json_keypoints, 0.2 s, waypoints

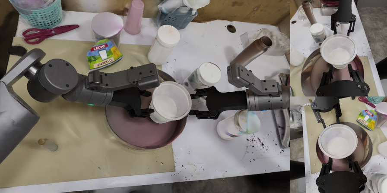R 324 -63 221, 16 74 -66, 98 -22 -1, 42. L 332 68 223, 4 -83 -56, -100 -4 0, 42. Camera 161 197 695, 36 -23 -90, -10 -97 21
{"right": {"points": [304.7, -151.5, 300.2, 293.3, -56.3, 221.7, 354.0, -69.9, 221.0]}, "left": {"points": [327.5, 167.1, 289.6, 301.0, 66.3, 222.5, 362.9, 69.0, 222.7]}}

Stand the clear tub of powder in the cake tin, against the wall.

{"right": {"points": [300.1, -145.3, 247.7, 288.2, -49.5, 170.4, 347.4, -61.7, 169.8]}, "left": {"points": [323.0, 163.7, 235.9, 295.7, 62.7, 170.1, 355.4, 64.1, 170.2]}}
